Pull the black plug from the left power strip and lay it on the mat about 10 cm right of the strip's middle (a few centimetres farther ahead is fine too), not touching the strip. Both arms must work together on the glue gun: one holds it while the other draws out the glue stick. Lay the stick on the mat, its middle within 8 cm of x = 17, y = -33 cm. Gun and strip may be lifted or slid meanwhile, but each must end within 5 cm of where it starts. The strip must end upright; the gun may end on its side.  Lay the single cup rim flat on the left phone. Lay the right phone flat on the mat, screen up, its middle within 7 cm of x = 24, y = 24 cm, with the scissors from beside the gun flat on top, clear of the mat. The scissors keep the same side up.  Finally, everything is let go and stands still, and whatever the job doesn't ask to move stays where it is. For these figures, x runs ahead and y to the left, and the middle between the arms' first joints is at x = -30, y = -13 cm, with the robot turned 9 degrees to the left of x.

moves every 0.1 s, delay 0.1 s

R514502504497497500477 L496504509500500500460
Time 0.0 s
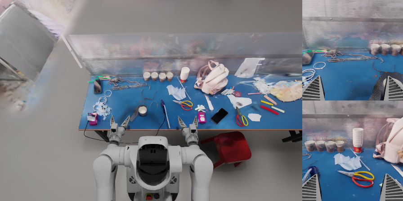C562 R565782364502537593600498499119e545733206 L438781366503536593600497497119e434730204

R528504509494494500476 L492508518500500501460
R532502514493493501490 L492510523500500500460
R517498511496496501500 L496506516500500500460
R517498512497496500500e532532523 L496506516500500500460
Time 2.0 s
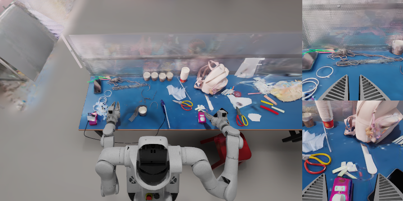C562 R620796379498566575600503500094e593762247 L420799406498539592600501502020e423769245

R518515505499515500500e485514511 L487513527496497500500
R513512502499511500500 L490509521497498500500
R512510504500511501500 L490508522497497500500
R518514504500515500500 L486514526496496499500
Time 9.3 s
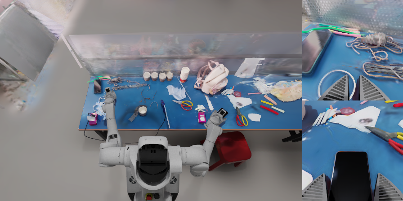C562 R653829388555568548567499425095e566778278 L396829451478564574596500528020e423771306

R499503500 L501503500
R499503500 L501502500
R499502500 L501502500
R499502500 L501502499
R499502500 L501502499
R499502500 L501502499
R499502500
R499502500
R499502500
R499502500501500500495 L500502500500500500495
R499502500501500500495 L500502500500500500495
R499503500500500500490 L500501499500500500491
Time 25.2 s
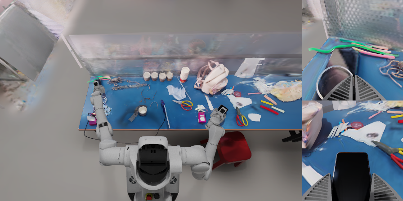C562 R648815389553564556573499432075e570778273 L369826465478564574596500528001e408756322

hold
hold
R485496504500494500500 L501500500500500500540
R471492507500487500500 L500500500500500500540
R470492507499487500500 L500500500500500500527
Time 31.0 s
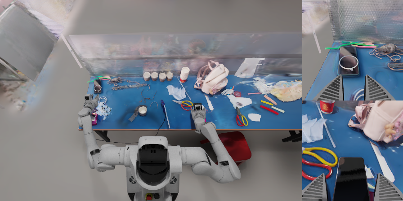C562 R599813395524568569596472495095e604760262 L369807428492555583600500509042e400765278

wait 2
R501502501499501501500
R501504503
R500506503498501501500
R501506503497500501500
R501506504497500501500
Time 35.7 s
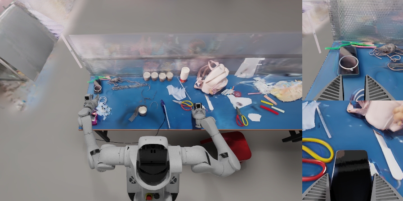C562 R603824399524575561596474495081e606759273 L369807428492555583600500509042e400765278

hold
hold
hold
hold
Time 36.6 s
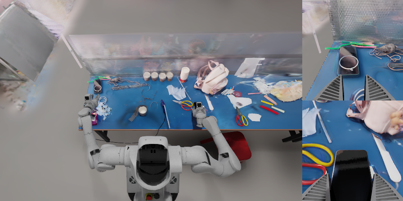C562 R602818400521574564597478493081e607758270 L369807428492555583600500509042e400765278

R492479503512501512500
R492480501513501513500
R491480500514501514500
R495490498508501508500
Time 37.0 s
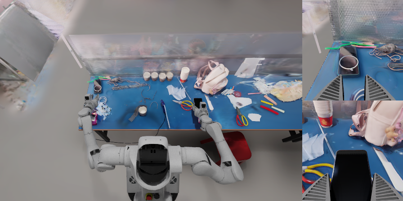C562 R599808403509563577600498490081e605757259 L369807428492555583600500509042e400765278

R498499496502501503500
hold
hold
hold
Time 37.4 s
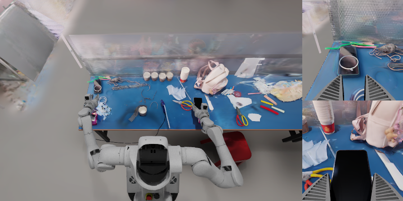C562 R599808402508562578599500489081e604757255 L369807428492555583600500509042e400765278

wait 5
R487496507499497499500
R473493512498494499500
R464490516498491500500
R479491512499494500500
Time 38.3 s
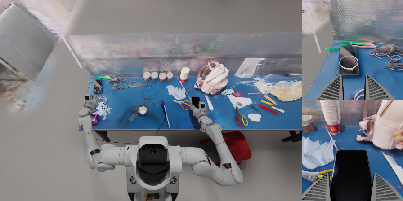C562 R592807405504563577600500494081e605757259 L369807428492555583600500509042e400765278

R480492512499495499500 L500494498
R472493512498493499500 L500488496
R467489516498492499500 L501486495
R481491512499495499500 L502492497
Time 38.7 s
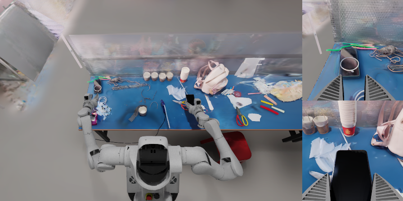C562 R581804409498565576600500504081e607757268 L369804427492554584600500510042e399765278

R481491512499495500500 L502494494
R473494512498494500500 L501493490
R467491515499492499500 L501492488
R481491512500495499500 L502496493
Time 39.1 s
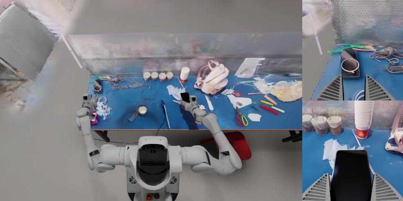C562 R571802413491567574599500512081e608758278 L369800424492554584600500510042e399765275

R481492510500496499500e495503521 L500503485500502500500
R471495509499494499500 L498508474500503500500
R464492511499493500500 L497511468500503500500
R480492510500496500500 L501508480
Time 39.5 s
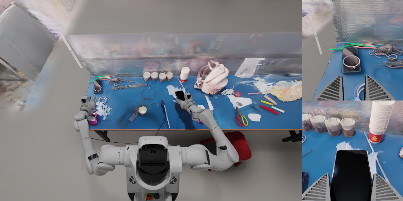C562 R560800417486567573598499520081e606759286 L367801417493554584600501508042e398764269

R479494508500496500500 L500508477497503499500
R470498506499495500500 L499506470495505499500
R464495508499494500500 L496509463494505501500
R478494508500496500500e498496519 L499508477496503501500
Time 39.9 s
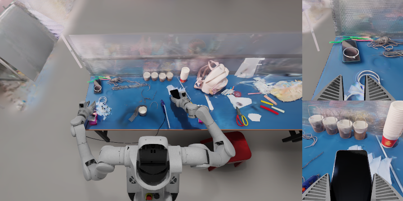C562 R549799419482568571597499526081e604760294 L366803407497557582600501503042e397761260

R478495507500496500500e499495518 L499507477494504500500
R472497507500496499500 L499504470493505500500
R464495508500495500500 L495506463491505500500
R476495506500496500500 L499507476494504500500
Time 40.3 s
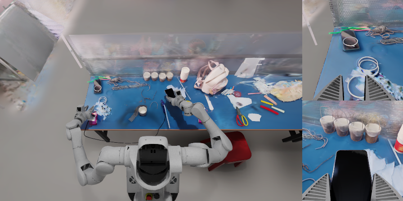C562 R536798421477569569595499533081e600760302 L365805394502564577600501496042e393754253

R476495505500496500500 L498506476494504500500
R469499504500495499500e493497520 L498507468492505500500
R462497506500494500500e490496524 L495508462490506500500
R479493508501497500500 L498507475493504500500
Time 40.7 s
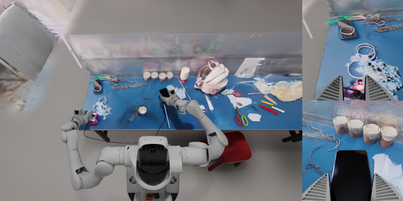C562 R524798422473569567592499539081e596760309 L363807383507571570599501490042e389747248

R478494508500497500500 L497506475494503500500
R469499505499495500500 L497506468492505500500
R462497506500494500500e486496523 L496508462491506500500
R477496506501496499500e495493516 L497506476494504501500
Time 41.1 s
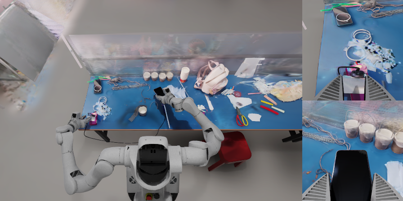C562 R515798424469569565590499544081e592760315 L362808373510576564599500485042e386740244

R480493509501497500500 L499504490
R472496508500496500500
R463497507500494499500
R476496506500496499500
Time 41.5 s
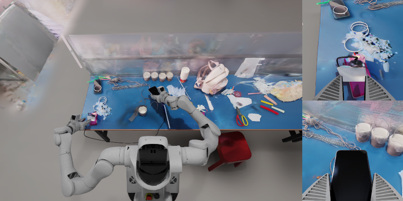C562 R504797426465569563587499549081e587759321 L362809369511579561598500482042e385737242

R476496506500496500500
R470498506500495499500e489491518
R463498506500494499500e486489522
R478492508501497500500
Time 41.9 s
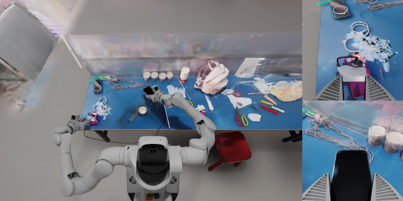C562 R492797427462570560584499554081e581757327 L362809369511579561598500482042e385737242

R477494507501497500500
R470498506500495500500
R462498506500494500500 Le498495499
R478497506501497499500 Le498495499
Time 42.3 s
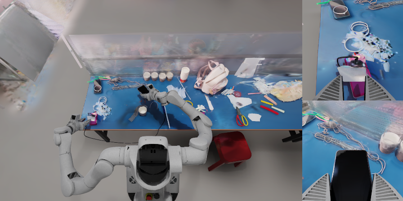C562 R479796429457570557580500560081e574755333 L362809369511579560598500482042e385736242

R477499505501497499500
R471503505500496499500e486490513
R464503505500495500500e482489514
R466502508501496501500
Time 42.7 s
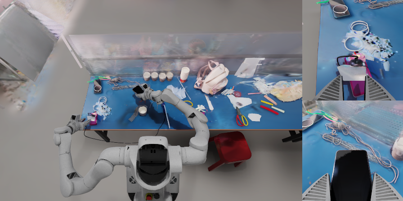C562 R468798430455570555577499564081e567752337 L362809369511579560598500482042e384735242

R465507506502496501500
R466509504501497501500
R468511503501498501500
R468515503502498501500
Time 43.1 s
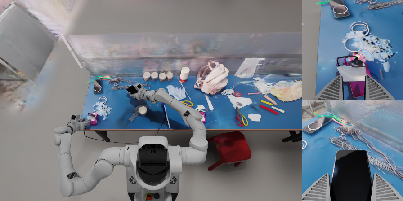C562 R456801432452569554574500567081e561751339 L362809369511579560598500482042e384735242

R468517501501497501500
R470518501501498501500
R471520502502499501500
R470523500e474507491
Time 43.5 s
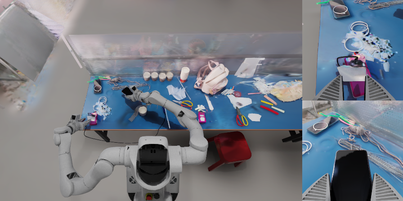C562 R444808432449567554572499569081e553752339 L362809369511579560598500482042e384735242

R481515499e482505492
R481517496501499501500
R478520500
R477524497501499501500
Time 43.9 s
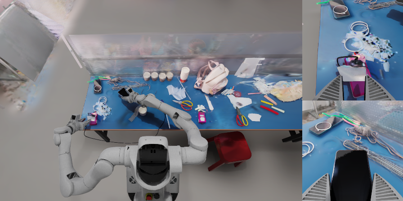C562 R435815433448565555572499570081e545753336 L362809369511579560598500482042e384735242

R481516498
R485514498
R488513499501500500500
R490512499
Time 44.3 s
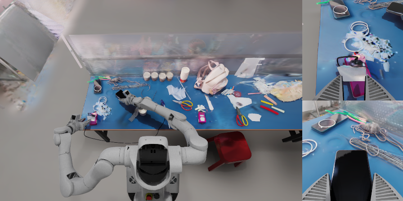C562 R428822432447564555571499570081e538753334 L362809369511579560598500482042e384735242

R492510498
R493508499500499500500
R495507499
R499507500
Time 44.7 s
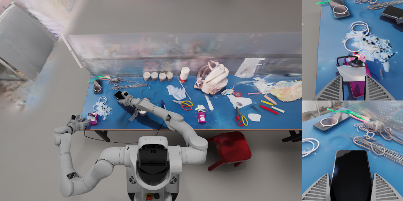C562 R425825432446564555571500571081e534753332 L362809369511579560598500482042e384735242

R500506500
R501505500
R501506500
R501507500
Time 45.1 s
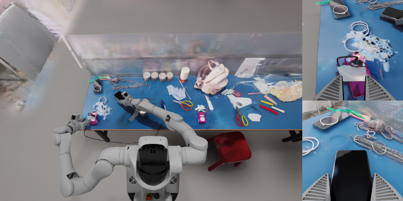C562 R424826432446563555571499571081e533753332 L362809369511579560598500482042e384735242

R501506500
R501504499
R501503499
R501502499
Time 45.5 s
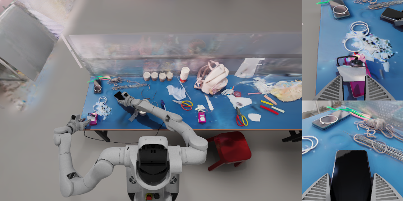C562 R424828432446564555571500571081e532753331 L362809369511579560598500482042e384735242

hold
hold
R501502500
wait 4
R500500501500500500514
R500500500500500501512
R500500500500500501508
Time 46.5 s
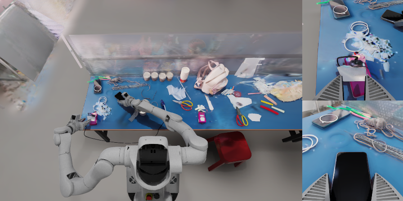C562 R424828432446564555571499571087e532753331 L362809369511579560598500482042e384735242

hold
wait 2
R501493500
R503485500
R507481499
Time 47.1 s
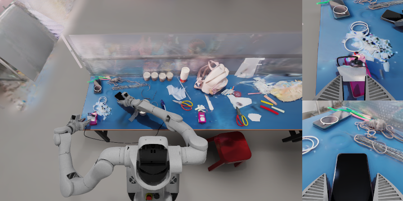C562 R424826432445563555571499571091e534754332 L362809369511579560598500482042e384735242

R510480499499501500500
R524476496498504502500
R536473493497506504500
R547476489496507505500
